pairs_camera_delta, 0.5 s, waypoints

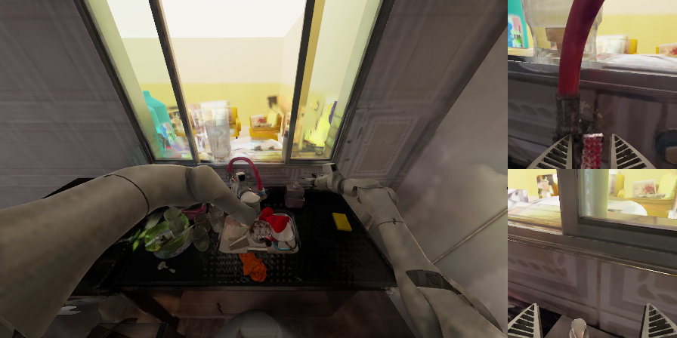R 312 48 847, -34 -10 93, 92 -21 32, 99. L -117 61 899, -34 -28 90, 94 -20 29, 33. Base. Camera 743, 0 -84 -55

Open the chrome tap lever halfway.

R: position x=+0 y=+0 z=+0 rotation rx=+0.1 ry=+0.0 rz=+0.0 grip=+1 | L: position x=-2 y=-1 z=+2 rotation rx=+0.0 ry=+0.0 rz=-0.1 grip=-1 | base forward=+0 left=+0 turn_left=+0.0
